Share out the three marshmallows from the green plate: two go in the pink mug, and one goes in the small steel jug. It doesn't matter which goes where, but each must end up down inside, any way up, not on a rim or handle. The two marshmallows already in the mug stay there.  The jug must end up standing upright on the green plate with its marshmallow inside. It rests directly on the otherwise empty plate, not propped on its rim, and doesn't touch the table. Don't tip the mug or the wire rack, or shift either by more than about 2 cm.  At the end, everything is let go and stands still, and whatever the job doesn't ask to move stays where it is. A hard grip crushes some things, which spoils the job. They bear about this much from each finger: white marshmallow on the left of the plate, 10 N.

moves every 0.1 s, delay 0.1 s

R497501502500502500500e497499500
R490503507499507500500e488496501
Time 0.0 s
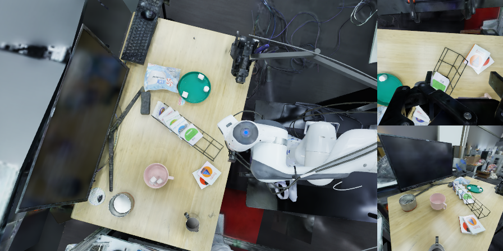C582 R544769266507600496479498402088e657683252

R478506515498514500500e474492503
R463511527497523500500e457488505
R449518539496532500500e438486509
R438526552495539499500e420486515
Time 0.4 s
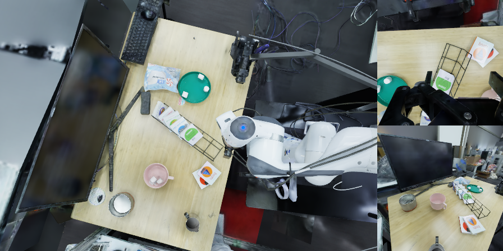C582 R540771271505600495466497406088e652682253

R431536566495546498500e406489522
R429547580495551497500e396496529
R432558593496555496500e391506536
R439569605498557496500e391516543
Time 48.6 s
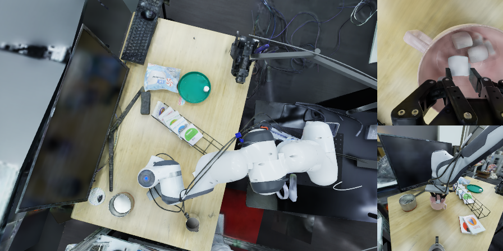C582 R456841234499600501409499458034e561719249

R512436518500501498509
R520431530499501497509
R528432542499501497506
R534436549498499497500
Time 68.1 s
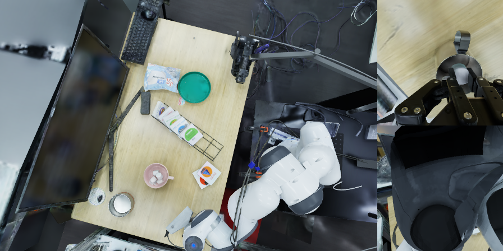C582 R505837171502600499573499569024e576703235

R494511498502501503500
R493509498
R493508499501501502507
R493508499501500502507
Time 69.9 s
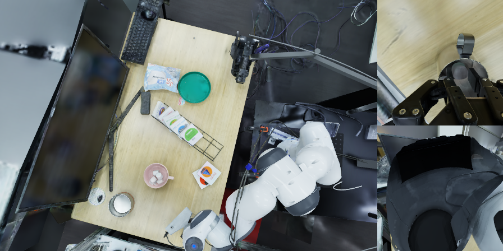C582 R502839170499600499573501568031e575705234

R507472504
R508471504
R509475503
R508480503500500497500
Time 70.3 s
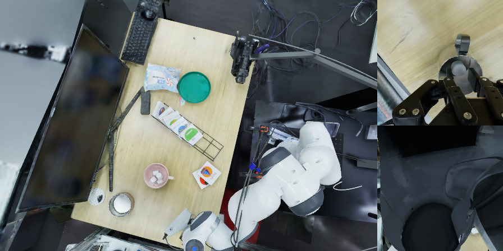C582 R501834170497600500573502569031e577703235

R509486503500500496540
R510490503499500496540
R510492503499500496540
R510493503499500496540
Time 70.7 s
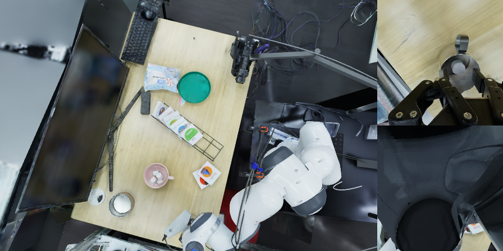C582 R500831170497600501573502568047e578702235

R510493503499500496537
R511493503499500496528
R509493503499499497519
R506494503500499499511
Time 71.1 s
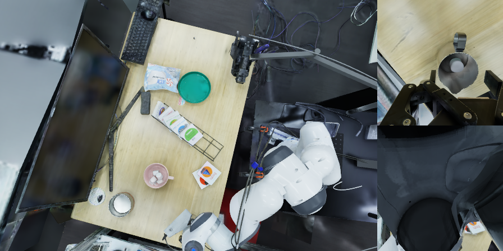C582 R502831170499600500573500568082e578701235

R505497503
R504500502
R503501501
hold
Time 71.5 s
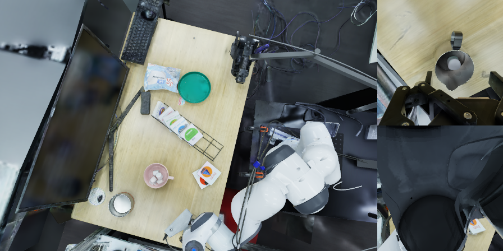C582 R503829170500600500573500568088e579700236

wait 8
R494506497
R490511494
R490517494
R489522494
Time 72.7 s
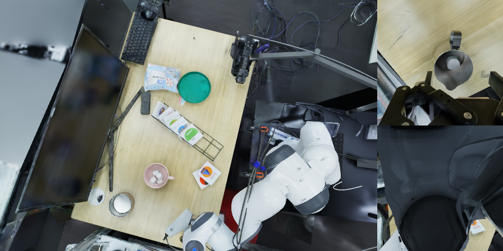C582 R503829171500600500573500568088e579700236

R490521494
R491522495
R492521495
R492519496
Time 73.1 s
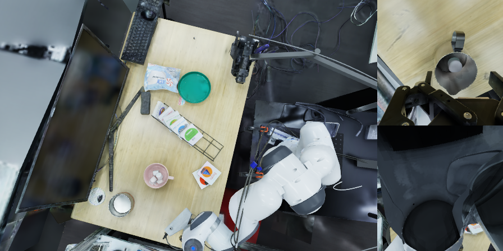C582 R503833170501600499573500568088e577702235

R492517496
R492516497
R493516498
R493517498
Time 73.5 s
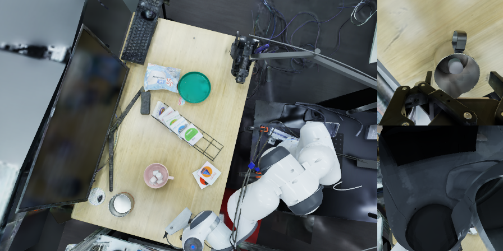C582 R503836170501600499573500568088e576704235

R493516498
R493514498
R493512498
R493510498501500501460
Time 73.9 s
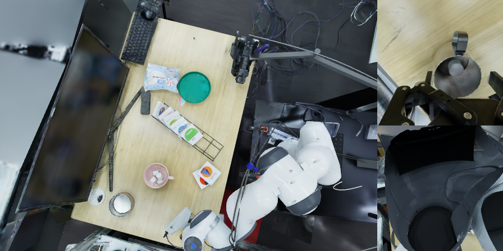C582 R503838170501600499573500568088e575705235

R493509497501500501460
R494508497501500501460
R495506498501501501460
R498502499501501500460
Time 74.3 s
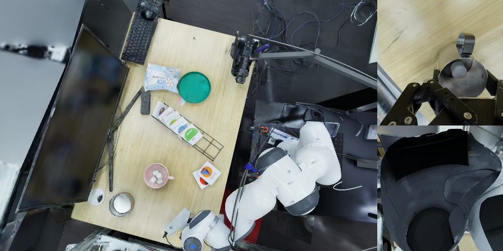C582 R502839170500600499572500569070e574705234

R498502499501501500460
R499502500501501500460
R499502500
R500502500
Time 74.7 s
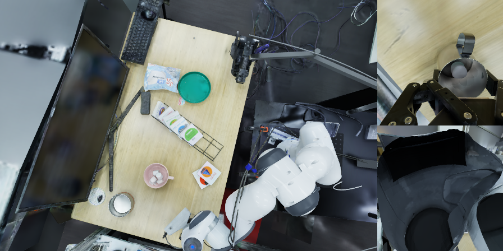C582 R501839170500600500572500569070e574706234

R500502500
R500502501
R500502501
R500502501
R500502501
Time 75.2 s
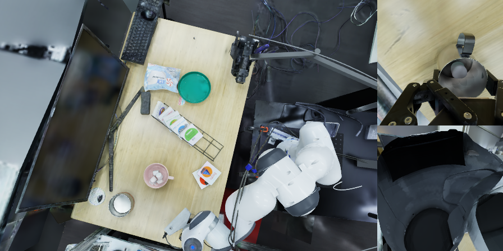C582 R501839169500600500573500568070e574706234

R501502501
R501502501
R501502501
R501502501
R501502501
R501495501
R501487501
R501472502
R501456502
R503438509
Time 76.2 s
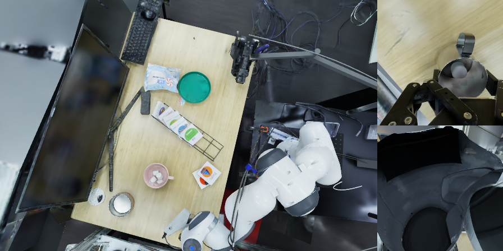C582 R500838170500600501573500568070e575705234

R506424516
R509416524
R512415530
R515419533498498499490
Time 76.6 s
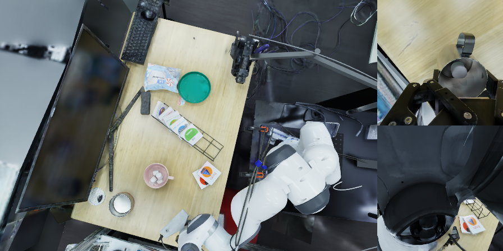C582 R498821172499600502574500567070e581699237

R518424533498498498490
R520433531498498498490
R520439527498498498490
R519458519498497499490
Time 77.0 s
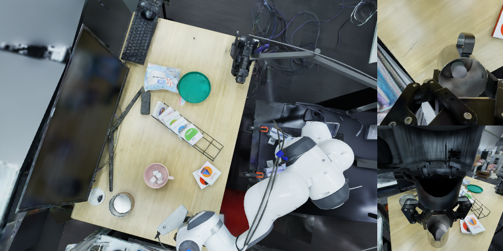C582 R497800181499600502575500566070e590691242

R518475511498497499490
R518488505498497498490
R517494503498498498490
R516494502498498498490
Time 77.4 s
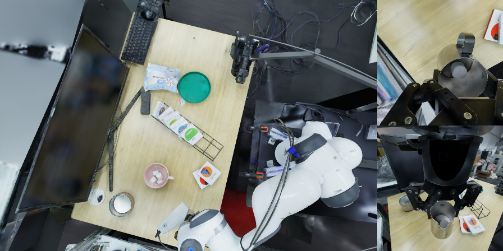C582 R498794184498600502574500567070e595688243

R514492502498498498490
R511491503
R508492503
R505494503
